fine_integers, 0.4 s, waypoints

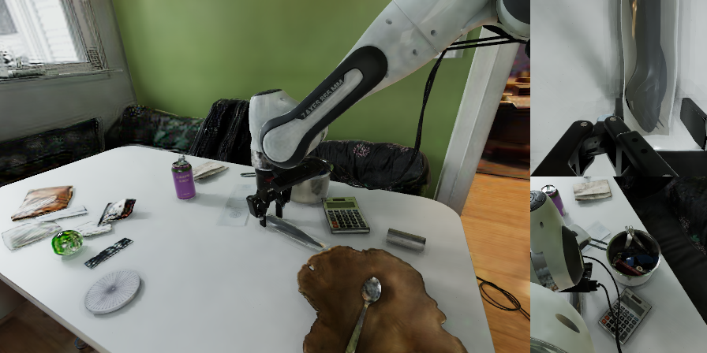R 705 184 15, 0 0 -100, 0 100 0, 57. Camera 238 568 441, 71 -56 -43, -63 -78 -4
70547,18443,1537,49,-31383,22,5715

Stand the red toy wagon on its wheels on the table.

71218,14431,12409,5994,-30652,-1027,5741
